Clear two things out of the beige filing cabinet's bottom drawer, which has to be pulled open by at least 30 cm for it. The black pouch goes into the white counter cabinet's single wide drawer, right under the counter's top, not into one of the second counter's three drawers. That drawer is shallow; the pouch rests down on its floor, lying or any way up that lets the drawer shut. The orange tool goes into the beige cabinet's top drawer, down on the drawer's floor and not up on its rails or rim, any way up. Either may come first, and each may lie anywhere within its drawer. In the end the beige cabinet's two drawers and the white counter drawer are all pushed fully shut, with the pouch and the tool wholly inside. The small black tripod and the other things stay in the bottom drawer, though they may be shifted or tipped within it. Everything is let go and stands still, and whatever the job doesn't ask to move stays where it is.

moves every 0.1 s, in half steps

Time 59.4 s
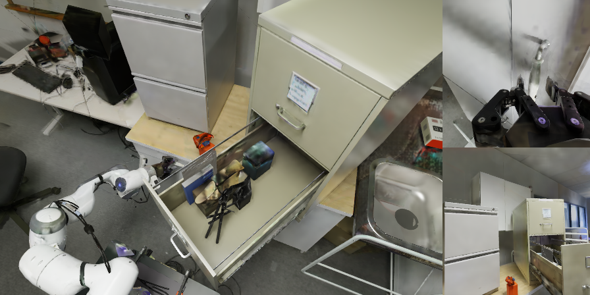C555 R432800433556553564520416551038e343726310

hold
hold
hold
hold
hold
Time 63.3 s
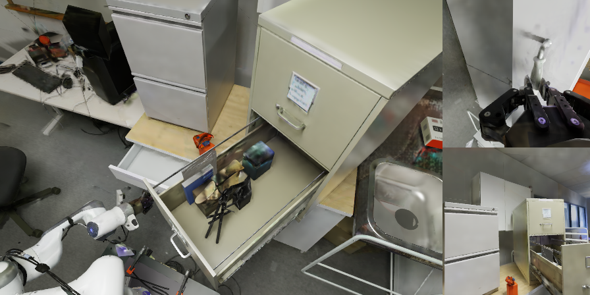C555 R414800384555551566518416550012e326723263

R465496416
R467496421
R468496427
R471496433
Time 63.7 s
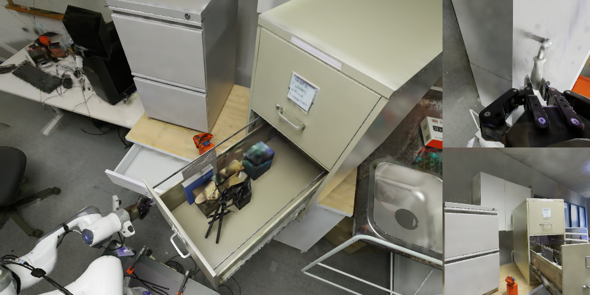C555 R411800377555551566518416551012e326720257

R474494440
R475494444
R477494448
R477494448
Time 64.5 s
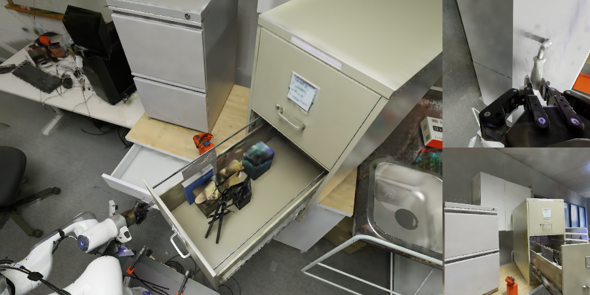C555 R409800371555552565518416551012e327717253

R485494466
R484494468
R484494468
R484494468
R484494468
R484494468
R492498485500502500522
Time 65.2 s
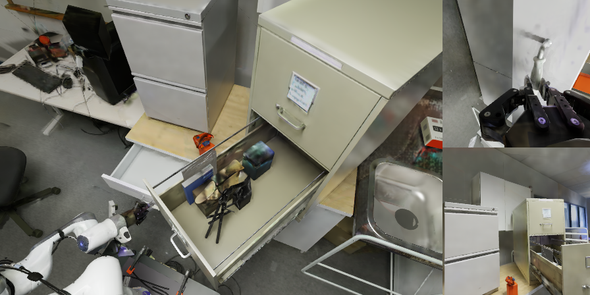C555 R409800371555552565519416551012e327717252

R500500500500500500522
R486490482500502500522
R479482463500504500513
R476446456500500502505
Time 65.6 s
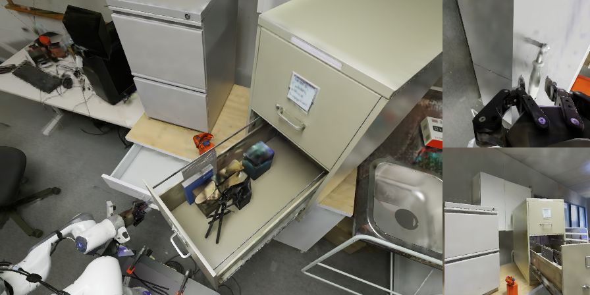C555 R406799371554551567517416551034e327715250

R474414452497498506500
R493384479493490509540
R514372502488486514540
R535378523483482520540
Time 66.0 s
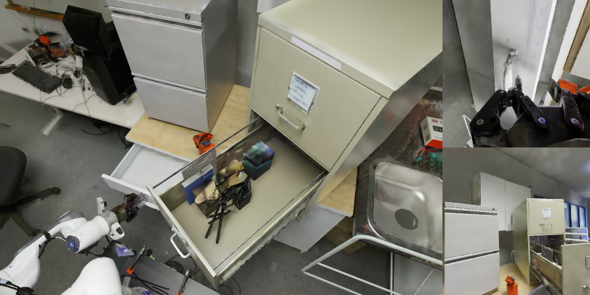C555 R401781373546552572514415551049e330705242

R550384533481482520531e532388500
R555392540481480520523e532392519
R551396543483480518515
R544396546485478518507
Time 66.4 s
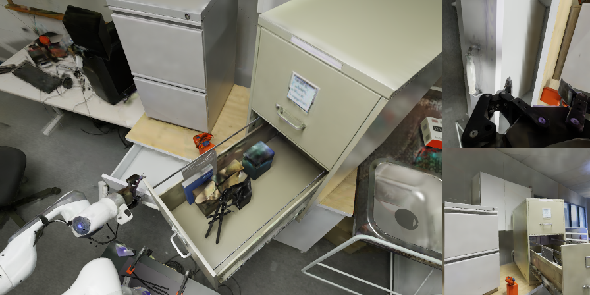C555 R406764382533559574514419558076e333694242

R541396550485478518500
R545396551485480518500
R553396552485484518500
R562392551484490516500
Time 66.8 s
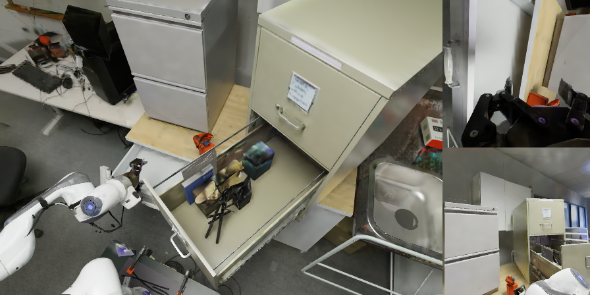C555 R412742389518565573511424565076e339680247

R565386555486492514500
R570382552486500512500
R572378548486504512500
R579376539487512508500
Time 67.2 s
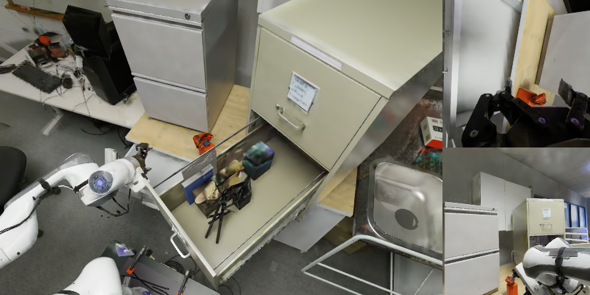C555 R420724394513571569511430570076e345670253

R582372532485516506500
R590374521486524502500
R593374513486528500500
R599376502484534498500
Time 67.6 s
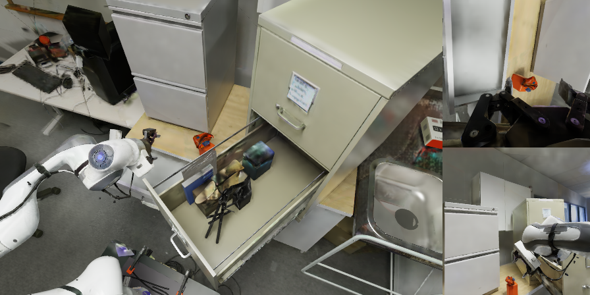C555 R432705395518576562517435574076e347667260

R600376494484536496500
R603376488483538494500
R603378484483540492500
R608382479483540492500
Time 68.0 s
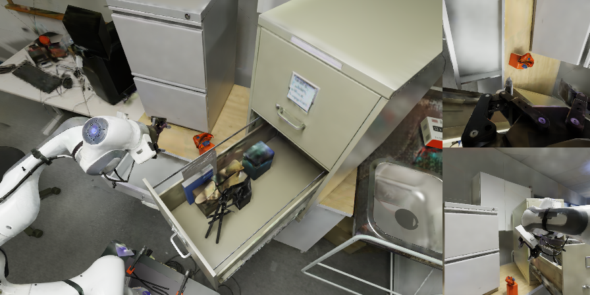C555 R446688390530580552526440576076e349666269

R610384475485538494500
R616392468484534498500
R620398464486530502500
R614416467489524507500
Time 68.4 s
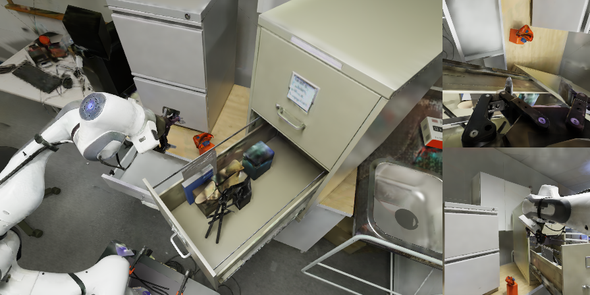C555 R459675384540582541534445576076e352665279

R605430472493518509500
R596440477494514511500
R568456489495508509500
R566462487496506512500
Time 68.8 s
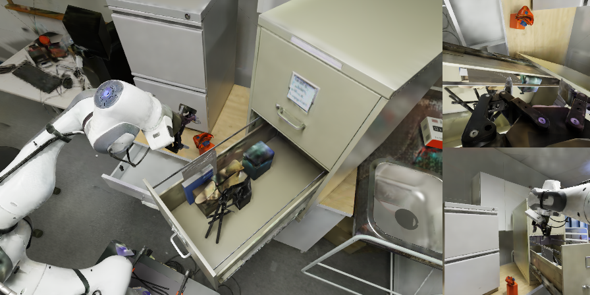C555 R474666376540585535542449575076e362658284

R569464481496504512500
R581464473494504511500
R567468481497502510500
R569472479496500512500
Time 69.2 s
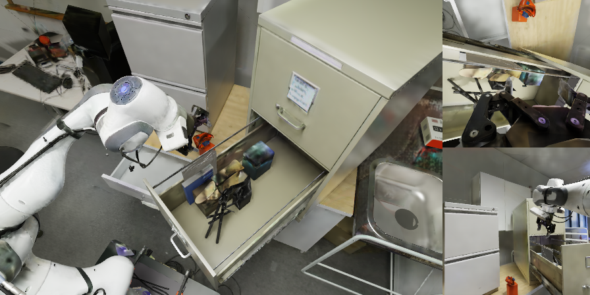C555 R482664371537587532546453575076e368654285

R574476474496498514500
R582476465496496516500
R568478477498496512500
R570480473500496514500
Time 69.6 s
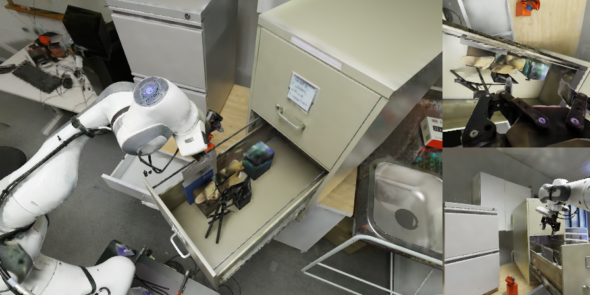C555 R491663365532590531548457577076e377650285

R573484470500494514500
R580486463498494516500
R566486475498496512500
R570488473498496514500
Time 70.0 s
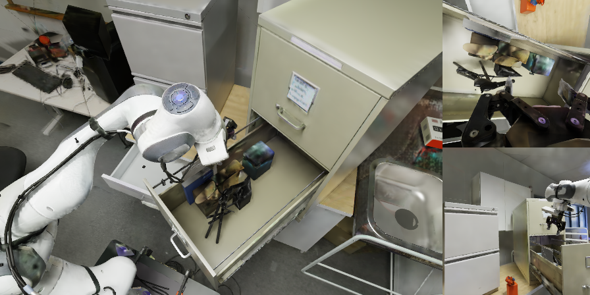C555 R501663357524592530549462578076e388646283

R573492472498496516500
R581496467496496516500
R566494479498496512500
R568502479498496514500
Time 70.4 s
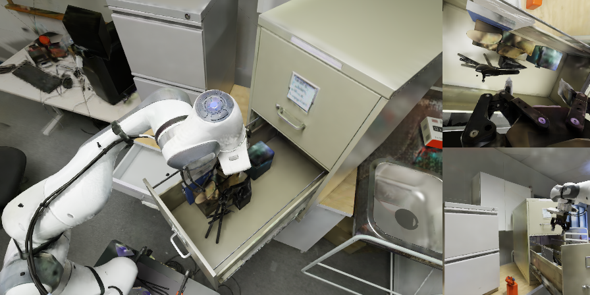C555 R510666350517595528551467580076e399643281

R568508475494498513500
R575516470492500515500
R561506482496500512500
R556518488496504512500
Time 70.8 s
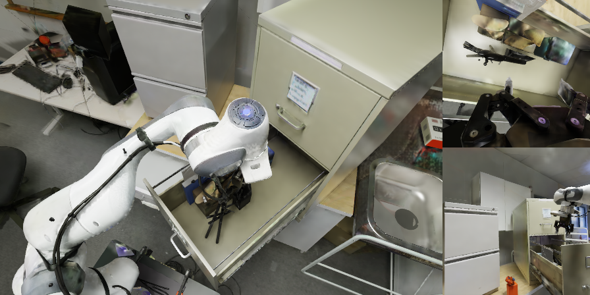C555 R519671344511597523551475582076e410642277

R552530489494508511500
R550546487488510512500
R539530497493510509500
R534532503495510509500
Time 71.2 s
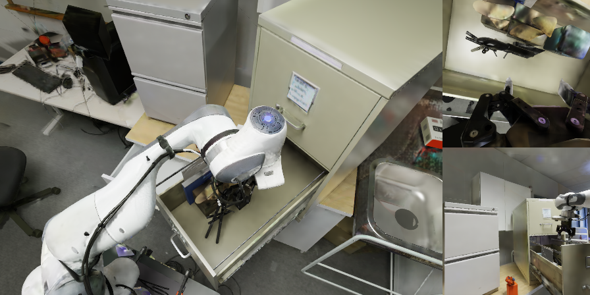C555 R524680340506599515554484582076e419642274

R532530502495512507500
R530534502493512505500
R525530506493510505500
R521524511495510503500
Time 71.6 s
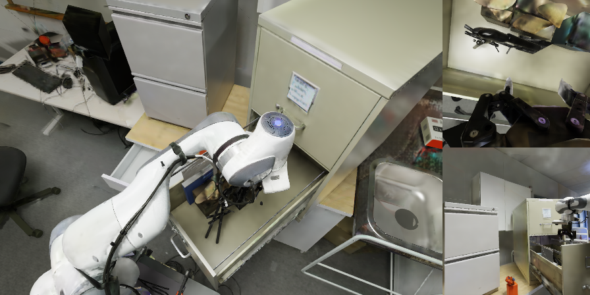C555 R528687338503600509558491581076e426643271

R518518515497508504500
R516514516500508502500
R514508516500508502500
R512506516500508500500
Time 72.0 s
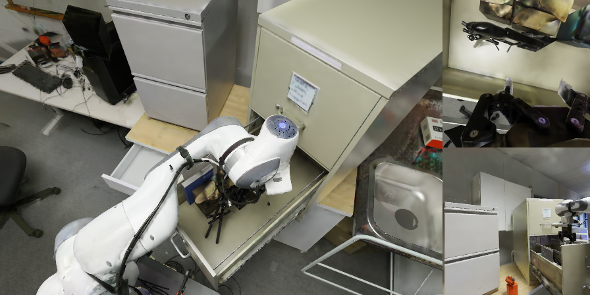C555 R529691337501600506559495580076e429643270

R512504516500506500500
R512504516500506500500e532508486
R512504516500506500500
R510500517502506500500
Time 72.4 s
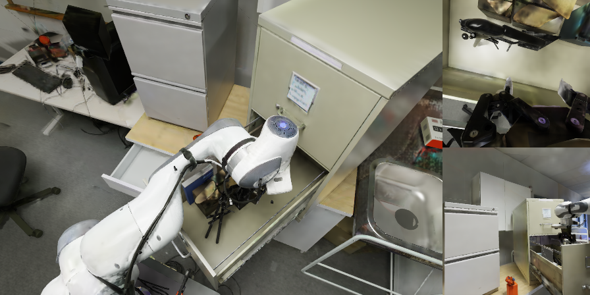C555 R530694337501600503560497580076e431644269

R508492513504506501500
R509486511504506499500
R509484511504506499500
R507482511504506499500
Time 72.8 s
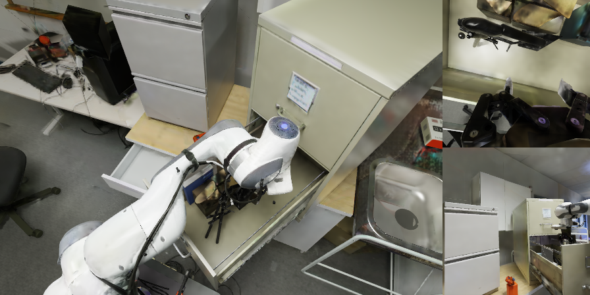C555 R530695337500600503560497580076e433644269

R506482513504506499500
R507484511504504499500
R505488507
R503494505
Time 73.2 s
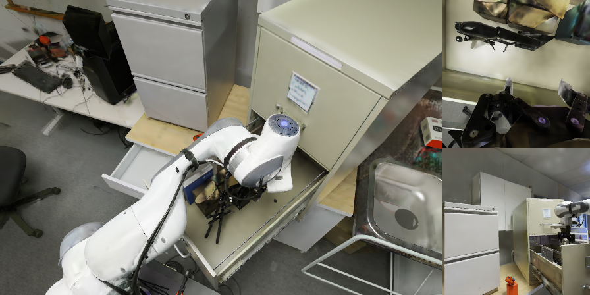C555 R531693339501600505562496578076e434645268

hold
hold
hold
hold
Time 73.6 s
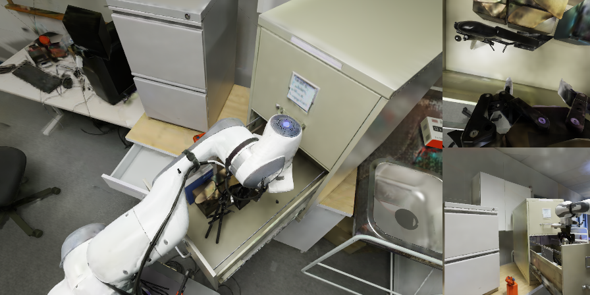C555 R531693339501600505562495578076e435645267

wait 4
R496522501497500504500
R492542503495500509500
R487572506494502515500
R484594512493502519500
R486594514495500520500
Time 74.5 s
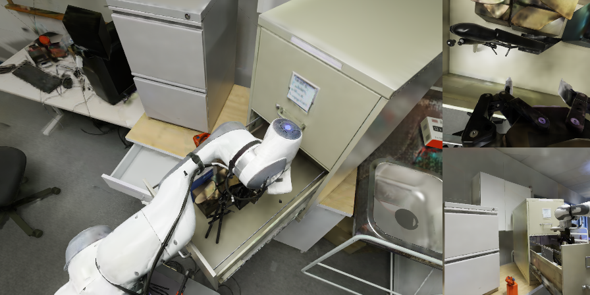C555 R529701339494600502562502578076e438646267

R484598514495500520500
R482598514495502520500
R484576510496502514500
R484574510496502514500
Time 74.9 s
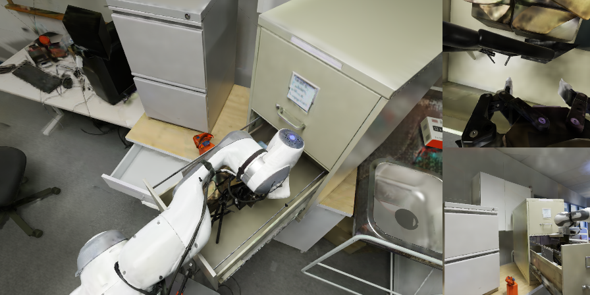C555 R526713341485599499562510578076e444649265

R482572512498502512500
R488558511499502508500
R486558512501502508500
R488554514503502506500
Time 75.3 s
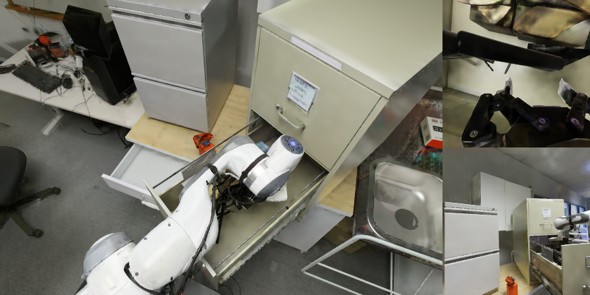C555 R523720341479598498562515577076e447650265

R492548517505502505500
R491544521508502503500
R489540523510504503500
R487536524512504504500
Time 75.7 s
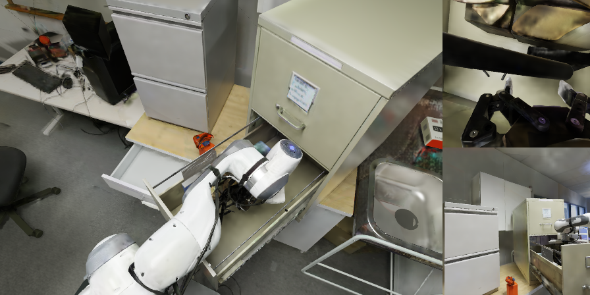C555 R521726342476597499561516578076e448651264

R487532522512504504500
R492524517510504503500
R492520515510504503500
R492518517512506504500
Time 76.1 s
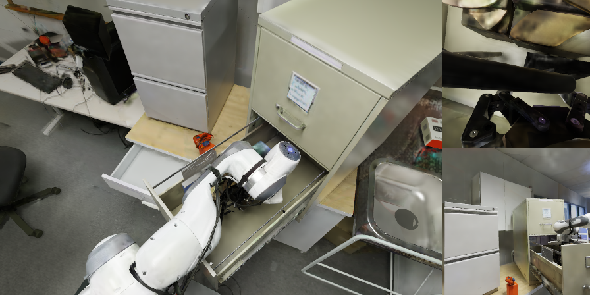C555 R519728344475597500560516578076e448651264

R489520519514506504500
R492520517512506504500
R494516513510504501500
R496512512508504501500
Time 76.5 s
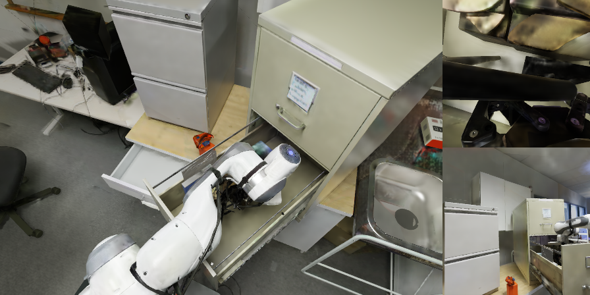C555 R518729345473596503561515578076e448651264

R497510510508502501500
R499510510508502501500
R499510510508502501500
R499510510508502501500
R499508506506502499500
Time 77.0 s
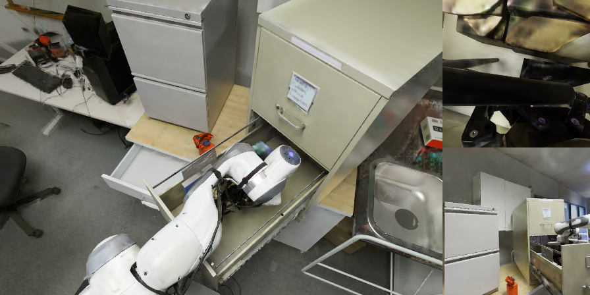C555 R518730346472596505562514577076e448651264

R500506500
hold
R499498496
R499496496
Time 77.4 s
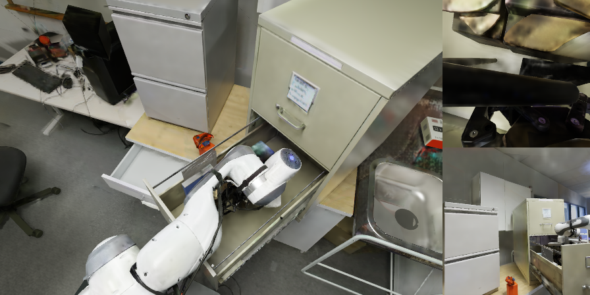C555 R518731347472596507562512577076e448651263

R498496498
R498496498
hold
hold
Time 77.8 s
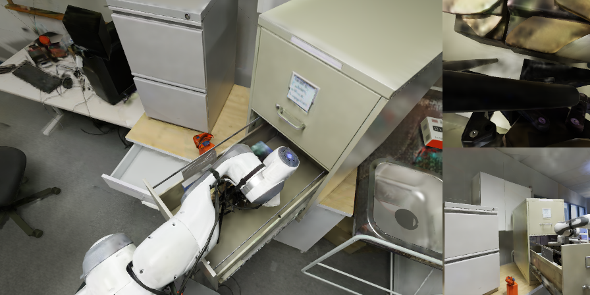C555 R518730347474596506562512577076e447650264

hold
hold
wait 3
R502502502502500502460
R502502502502500502460
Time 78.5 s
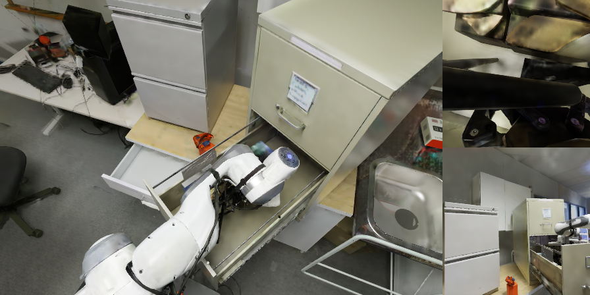C555 R518730346473596506562512577069e446650264

R502502502502500502460
R502502502500500502460
R500504502500500502460
R500504500500500502460
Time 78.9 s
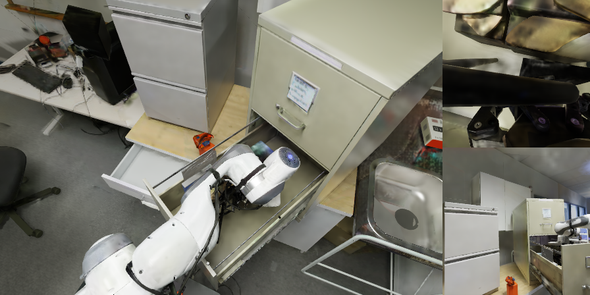C555 R518730346473596507562512577054e446650264

R500504500500500502460
R500504500500500502460
R500504500
R500504500
R500504500
R500504500
R511488493494498497490
R522474489491498493490
R541452479488498486490
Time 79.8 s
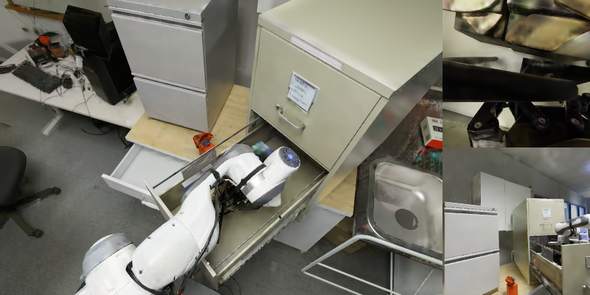C555 R520729346475597506562511577054e447650264

R558430472485496480490
R558396472489496478490
R554368473495496479490
R543346484503494478490
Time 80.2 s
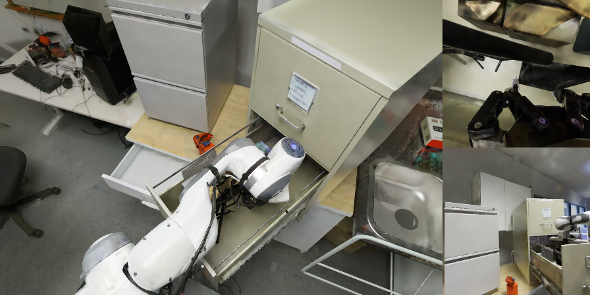C555 R527720344483598504562508578054e446650264

R531330492507494477490
R512328514508496471490
R493328535508498469490
R474336555509498465490
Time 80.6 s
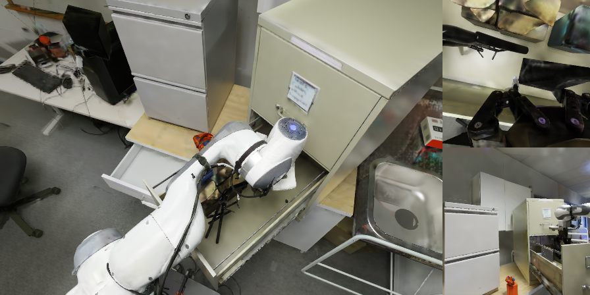C555 R532696347498599511560493579054e441647266

R465342566507498463490
R453356574504498458490
R446366581502500454490
R432380585499500451490
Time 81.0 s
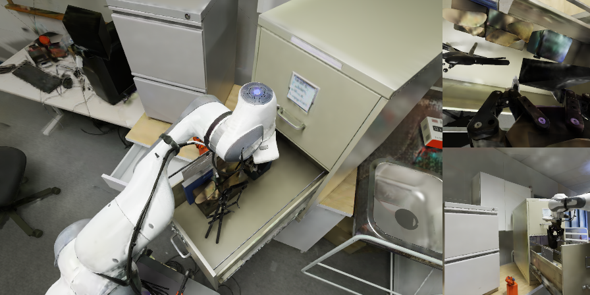C555 R526676360516597515555478581054e430644272

R421390588497500449490
R421412576492500453490
R426432564490502458490
R434446555489502462490
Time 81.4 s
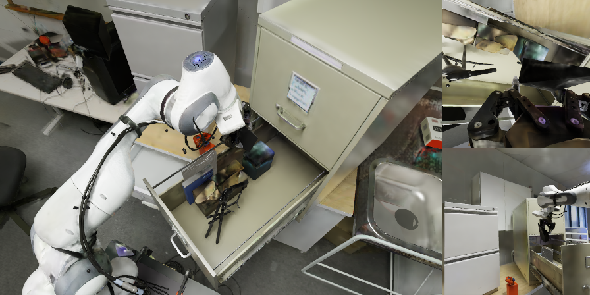C555 R513663372536592514546469583054e415642279

R456462538494502471490
R458466539494502471490
R456468542494502471490
R444464551493502467490
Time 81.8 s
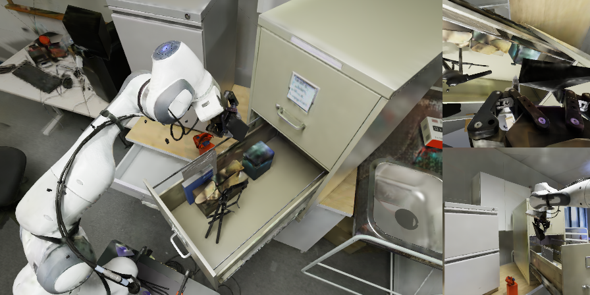C555 R506659379546588512541466585054e406643283

R454468542492502471490
R448482543490504468490
R445494545488504468490
R439502550489504464490
